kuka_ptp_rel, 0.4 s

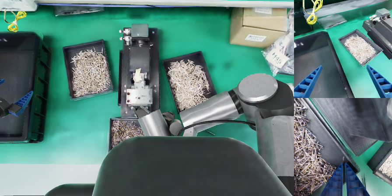R joints -73 -29 101 -112 136 -82 149, 250 -65 31, 24 -12 -96, 79 -55 26, 5. L joints 18 37 42 -115 -96 -70 -49, 337 421 229, 74 -30 -60, -37 -93 1, 101. Camera 130 3 881, 26 0 -96, 0 -100 0

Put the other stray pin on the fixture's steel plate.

R: PTP_REL {A1 4.25, A2 0.14, A3 -1.79, A4 2.99, A5 2.96, A6 -0.08, A7 -3.32}
R: GRIP(4.8)
